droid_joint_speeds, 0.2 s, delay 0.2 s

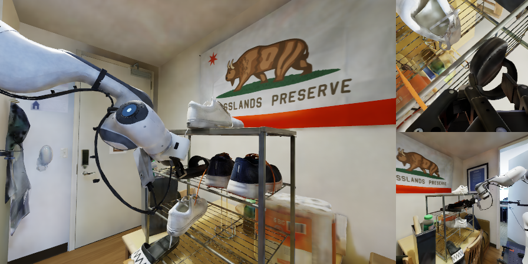R joints 15 -12 -18 -132 74 152 -45, 622 9 471, 72 45 -53, 3 75 67, 40. Camera 257 -506 601, 66 75 3, 75 -66 2

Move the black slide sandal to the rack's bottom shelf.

[0.06, 0.08, 0.11, 0.16, 1.03, 0.13, -0.75, 0.55]
